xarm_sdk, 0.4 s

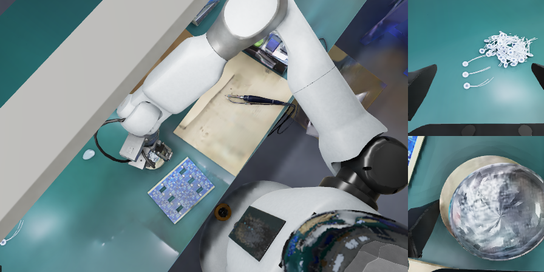R 433 0 13, -4 15 -99, 97 26 0, 97. L 541 461 226, 76 -29 -58, -36 -93 -2, 98. Camera 192 42 1032, 14 -18 -97, -80 -61 0
right.set_servo_cartesian([432.7, -0.4, 12.6, 179.9, -8.8, 105.0])
right.set_gripper_position(842)
left.set_servo_cartesian([540.8, 461.3, 226.4, -178.3, -54.3, -22.8])
left.set_gripper_position(850)

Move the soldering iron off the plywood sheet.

right.set_servo_cartesian([432.4, -5.3, 40.7, 179.9, -8.8, 104.9])
right.set_gripper_position(850)
